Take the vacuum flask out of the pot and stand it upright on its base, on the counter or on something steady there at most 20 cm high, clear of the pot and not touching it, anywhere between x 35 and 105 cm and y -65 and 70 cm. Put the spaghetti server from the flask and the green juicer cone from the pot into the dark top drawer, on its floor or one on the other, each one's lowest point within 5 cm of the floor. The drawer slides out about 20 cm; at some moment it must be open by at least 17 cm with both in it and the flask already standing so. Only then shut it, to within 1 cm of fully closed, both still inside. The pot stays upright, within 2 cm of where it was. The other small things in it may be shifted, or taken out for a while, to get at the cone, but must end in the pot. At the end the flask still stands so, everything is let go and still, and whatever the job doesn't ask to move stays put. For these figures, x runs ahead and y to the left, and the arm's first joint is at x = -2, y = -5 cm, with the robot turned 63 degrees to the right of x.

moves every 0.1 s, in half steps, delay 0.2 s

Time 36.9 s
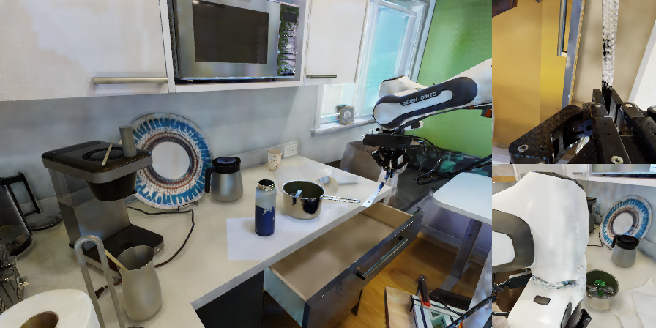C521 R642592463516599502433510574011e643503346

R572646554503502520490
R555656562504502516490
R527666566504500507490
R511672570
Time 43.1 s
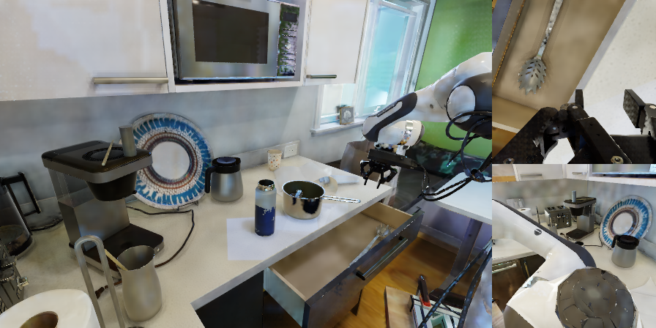C521 R633606489490599514408486535046e627507366

R404448509510430507511
R399460502508430507511
R393478494510430507509
R391488489510430507500
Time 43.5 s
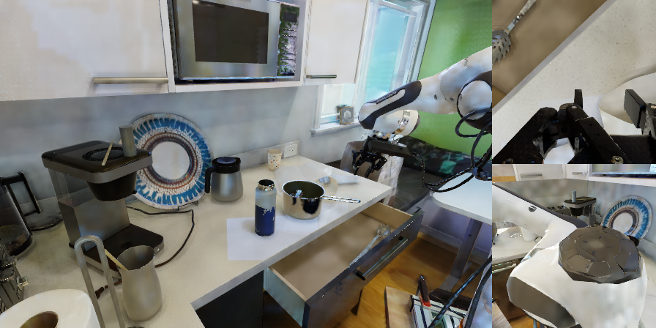C521 R620597490481597516402481499056e628506363

R390496485512430508500
R390502478513432506500
R390504476515432506500
R389506474517434507500
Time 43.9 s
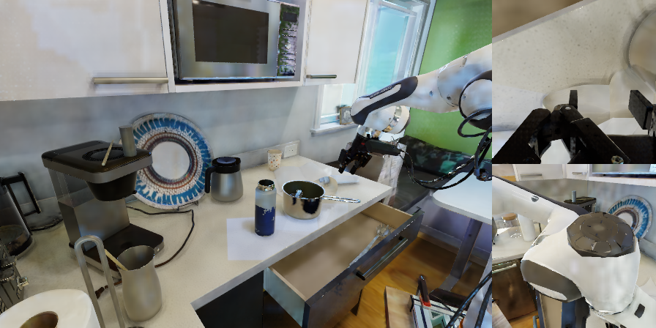C521 R603596489471595515410478462056e627505362

R389506474519436508510
R390506476522436509510
R392506479525438507507
R393506481527440508500
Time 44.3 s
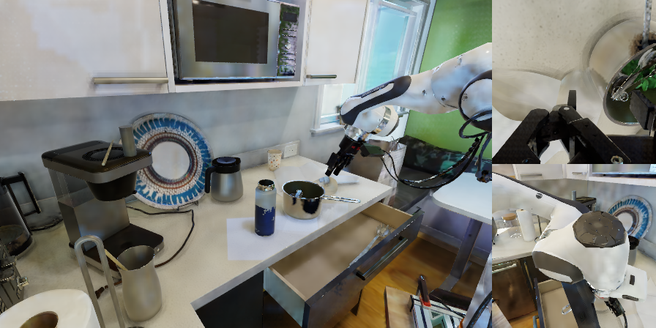C521 R586597484462592511430479432067e625505362

R393506481526440505500
R390506483526440505500
R396510486524442505500
R400518492522446504500
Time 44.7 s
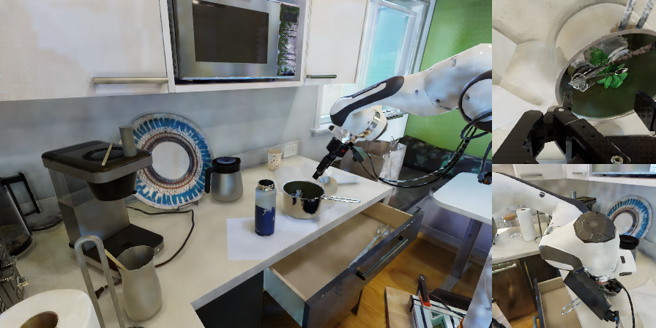C521 R570597480455589509457487411066e623505361

R410532501518454503500
R414544508514460502500
R428548519511470499500
R439546524509478498500
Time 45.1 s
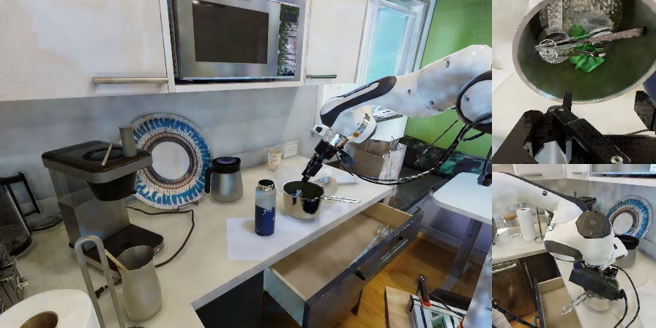C521 R556598475449586504482495402066e620506362

R452538528507486498500
R461530528505490497500
R471520527504494499500
R478514525
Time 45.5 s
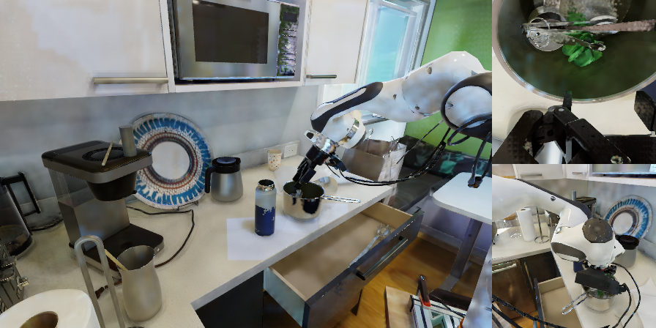C521 R550603475449586502493498400066e617508365

R483512524
R485510523
R487510523
R487510523
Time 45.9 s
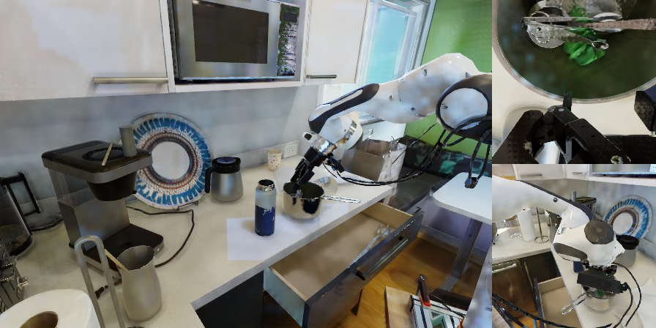C521 R549604475448586502494499400066e615508366

R488510521
R489510516
R493506508
R497502503
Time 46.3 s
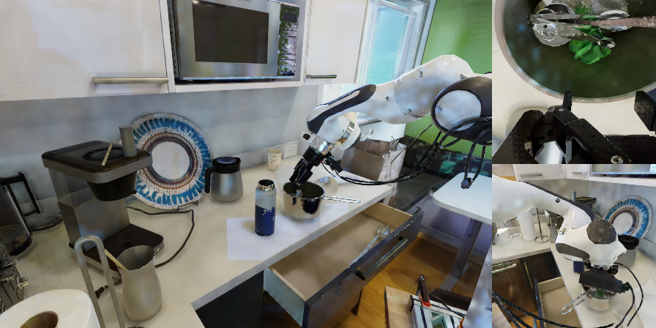C521 R547605477449586502494499400066e614509367

hold
R502494499
R503494497
R504496495
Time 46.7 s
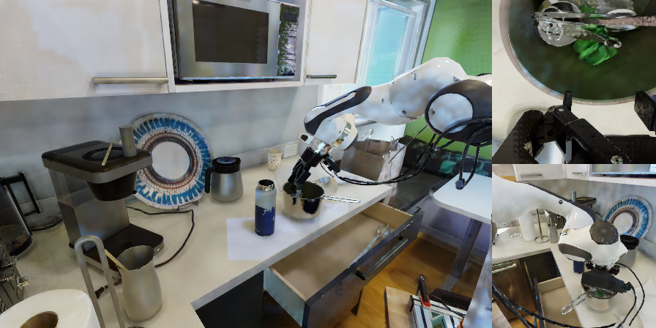C521 R547606478449586503494499400066e613510368

R504498495
R504498495
R504498495
R504498495
R504498495
R499516498
R494536500499498502500
R494556500
R494574505
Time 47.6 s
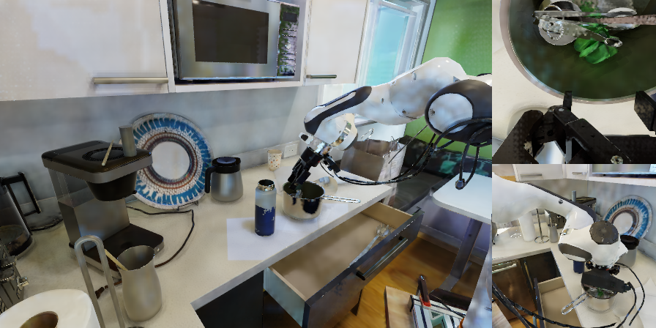C521 R546606478448586502494499400066e612510369

R496582505
R498584506
R498576506
R498566506
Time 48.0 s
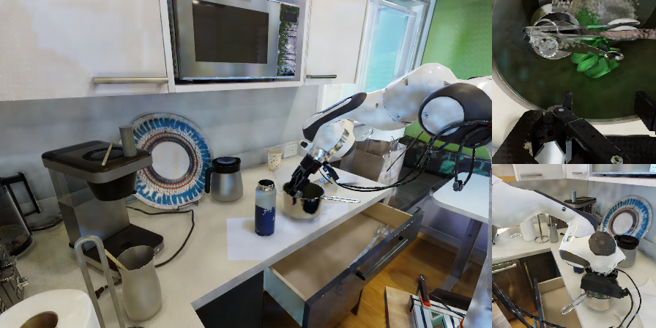C521 R546615477448585502494498400066e610512371

R498556506
R497550503
R497542503
R499536502
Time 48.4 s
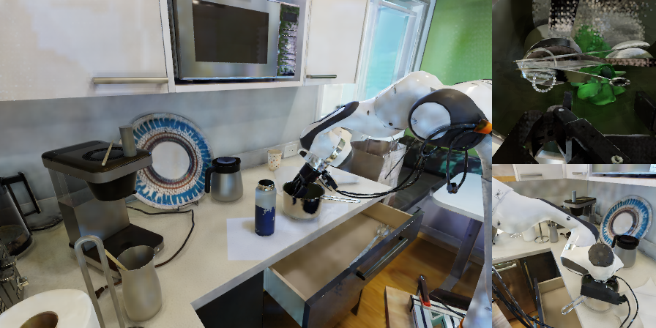C521 R546624477448585502494498400066e608514374

R499526504
R499520502
R499516504
R499514504
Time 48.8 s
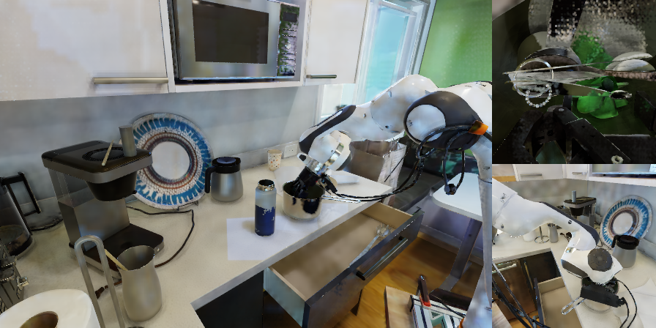C521 R546626477448585502494498400066e607514374

R499514504
R499514504
R499512502
R499510502
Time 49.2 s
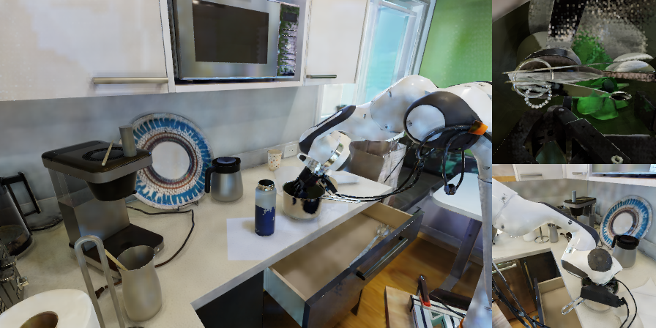C521 R546627477448586502495499400066e607515375

R499504502502500499481
R499500502502500501481
R499496502500500500484
R500496500500500500488
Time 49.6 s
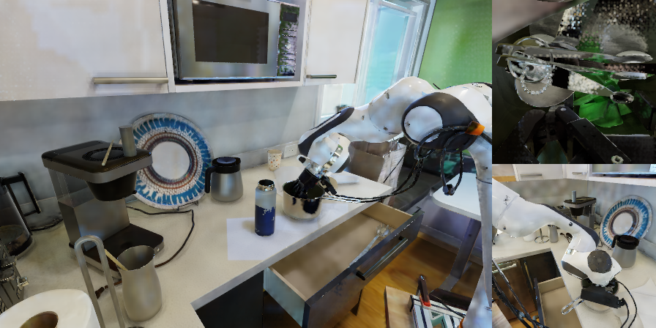C521 R546628478449586502495500400059e606515375

R498498499500500500488
R498498499500500500488
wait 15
R507476490
R514456481
R521426477
R527406470
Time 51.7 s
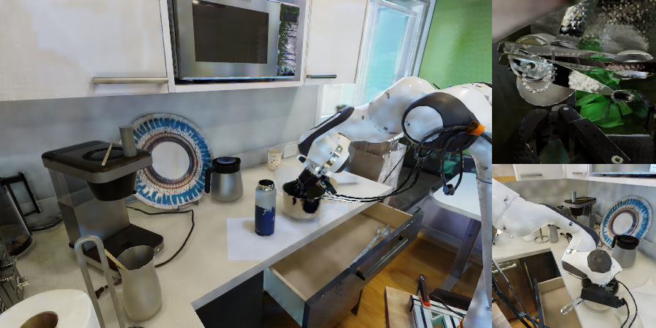C521 R546627478448586503495501400059e608514374

R538388469
R546380470494500500490
R547390476492500500490
R541404481492502498490
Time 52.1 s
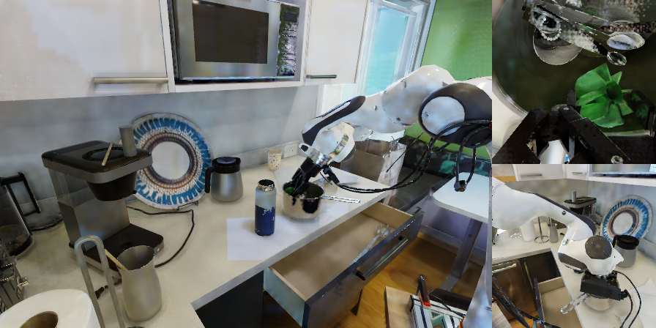C521 R548611478448585505495503400059e613510369

R532430489492502498490
R523448494492500498490
R518470497493500496490
R516482501491500495490
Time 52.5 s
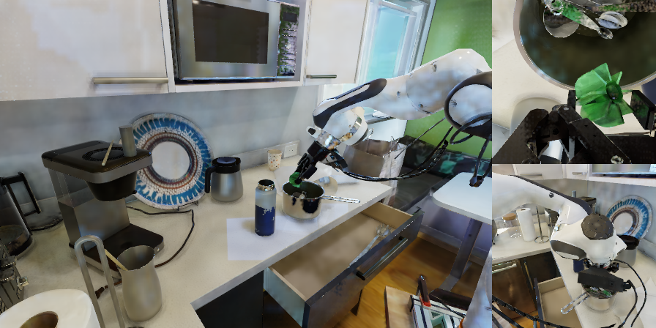C521 R551596477447585505495503400059e619507364

R515494500491500495490
R515500498493500496490
R515506498493502496490
R516508496493502496490
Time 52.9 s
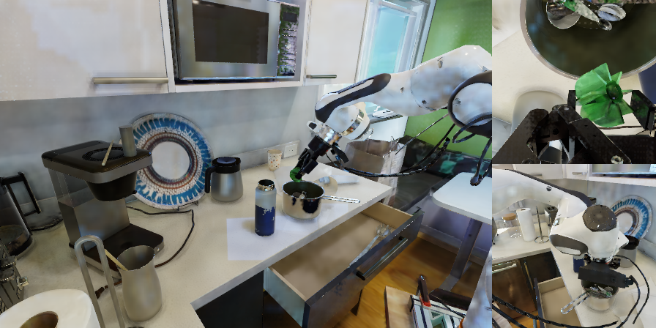C521 R551593478447584505495503400059e619507363

R516508496493502496490
R516508496493500496490
R513508498493500496490
R510504501
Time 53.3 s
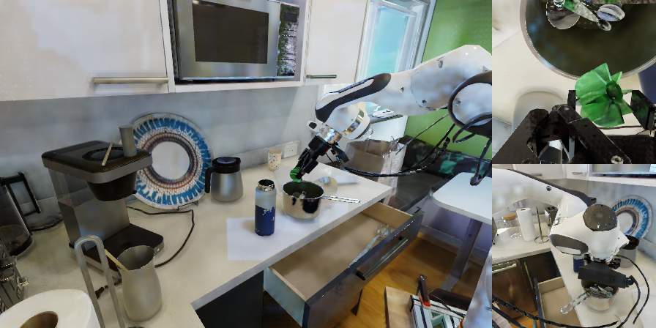C521 R552593477447585504495501400059e619507363

R503504503
R499504504
R497504503
R499504504
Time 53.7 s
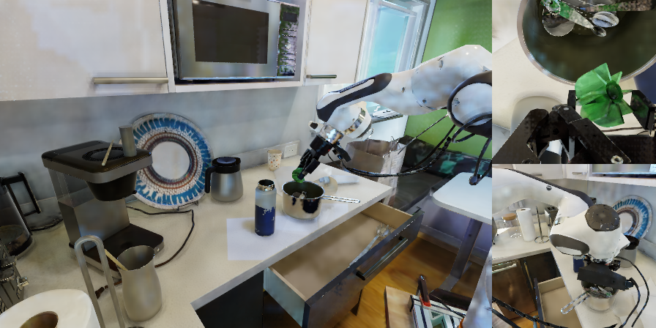C521 R554594477448586502495499400059e619507364

hold
hold
hold
hold
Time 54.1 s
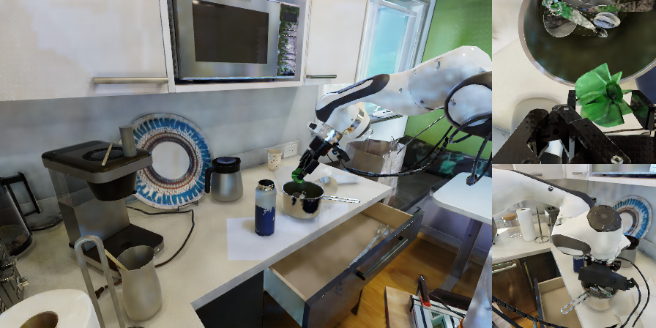C521 R553594477449586502495499400059e619507364

hold
R525498499499508496490
R552496501496514493490
R598494499492526485490
R635490496489536482490
R664486489487544480490
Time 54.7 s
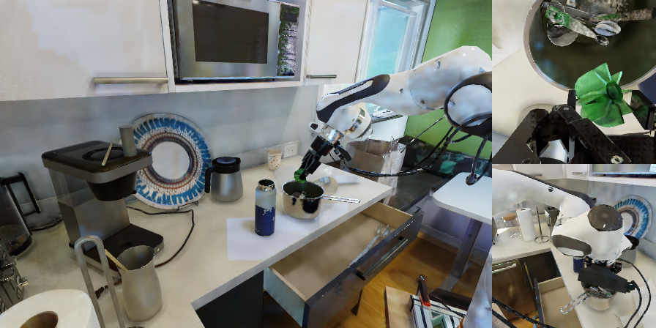C521 R560595479453588503489498401059e620507364

R674484482487546482490
R676484476486546483490
R674488474486546483490
R672490475488546484490
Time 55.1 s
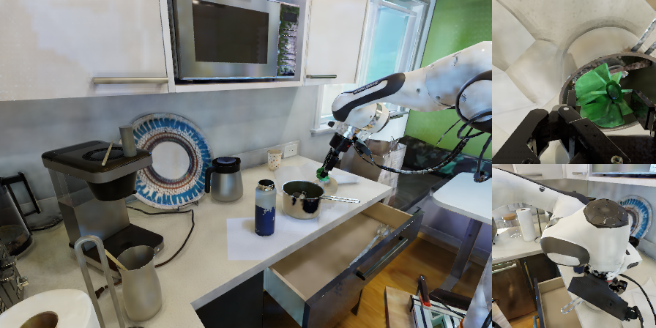C521 R591593482468595507462494408059e626505361

R667494478490548485490
R664504479489548482490
R662512481489550480490
R640554483487546480490
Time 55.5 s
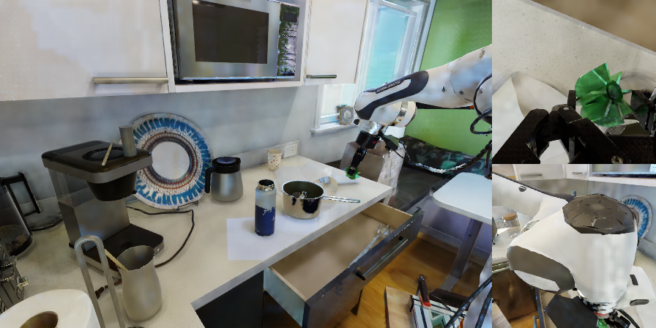C521 R616592481480598508442494419059e631504359

R620590487487542480490
R576638491487532482490
R543672502490522485490
R514694508493512488490
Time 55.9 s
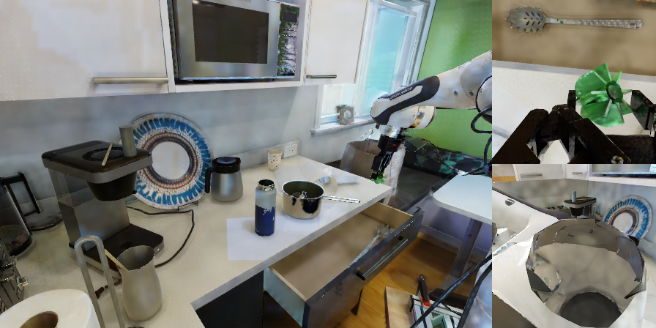C521 R639603479492600502424496436059e631506363

R499702510496508493490
R492700512501504498490
R492696512503500503490
R491682516508498507490
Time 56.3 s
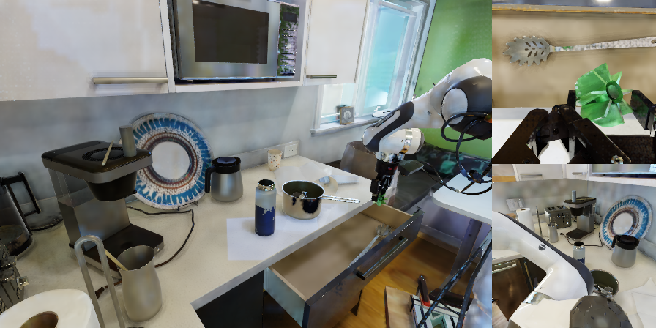C521 R640629479497600498420497440059e625510374

R492670521512496508490
R489644524516496509490
R489622524518496509490
R489592524516496509490
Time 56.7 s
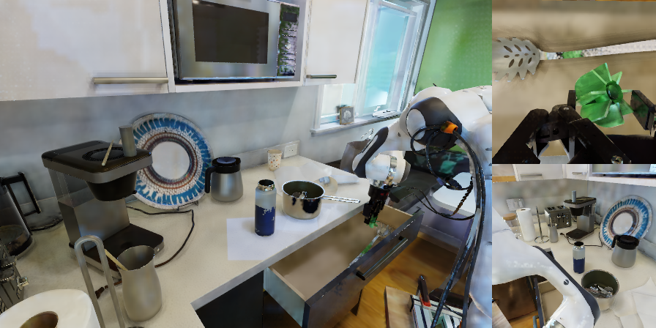C521 R638655481493600500420495440059e619519387

R491566522515498506490
R495542524513498504490
R496526522512498503490
R497514516510496501490
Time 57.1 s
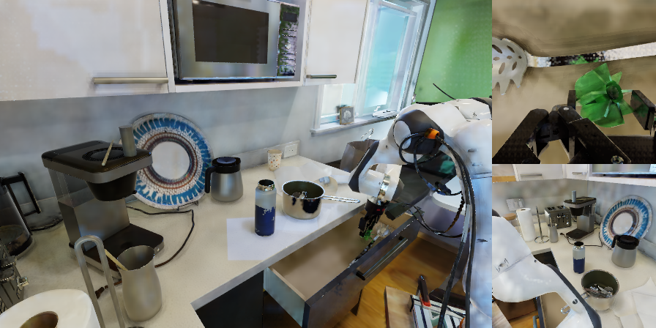C521 R636669482489599504420494440059e619526395

R500506513510496501490
R501502511508498500490
R502500509508498500490
R502500509508498500490
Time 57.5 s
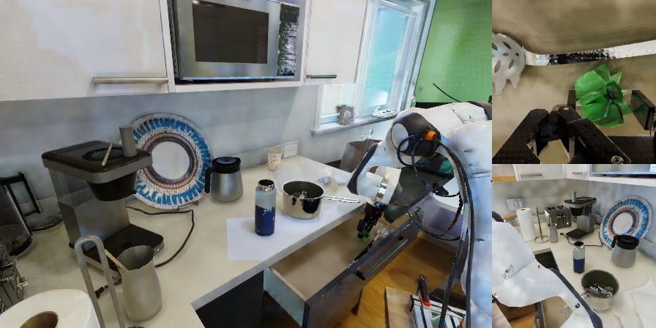C521 R636670483489599505420494440059e619527396

R502500507508498500490
R503500503506498500519
R502500499502498499519
R501500496502500499519
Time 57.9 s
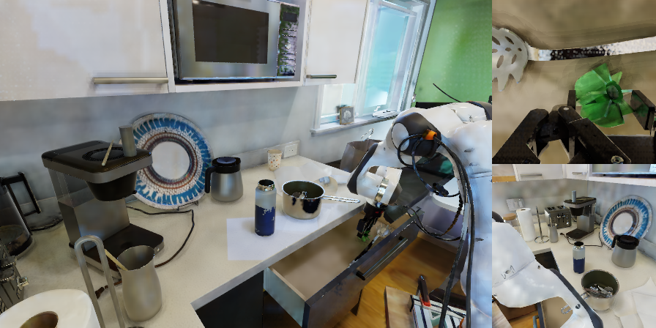C521 R636670485488599508421496439063e620527397

R500500494501500498510
R500500494
R500498494
R499498498
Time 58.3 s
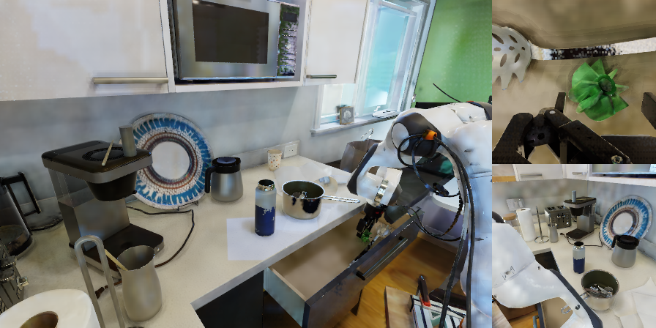C521 R636671484489599509421496439078e620527397

R499496498
R498496499
R498496499
R498496499
R499496498
R501496498
R501496498
R502496499
R502496499
R501496498
R501498496
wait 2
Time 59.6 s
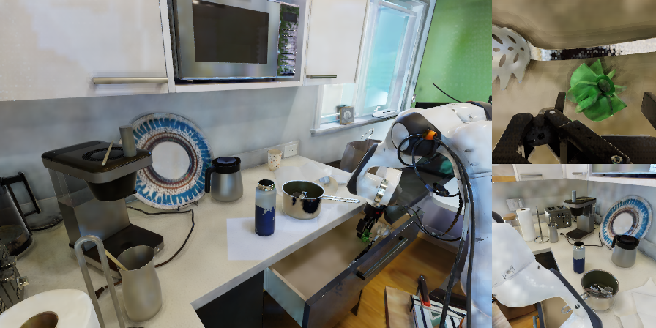C521 R636670484489599509421497439078e619527396

hold
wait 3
R504476495496500505500
R507454490493500508500
R513410477487498515494
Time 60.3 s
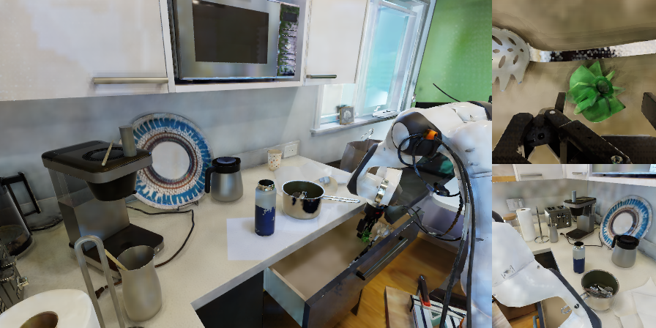C521 R637670484489599509421497439078e620526395

R518372468484498520494
R523342457478498525482
R528328448474498526486
R539344424473498521474
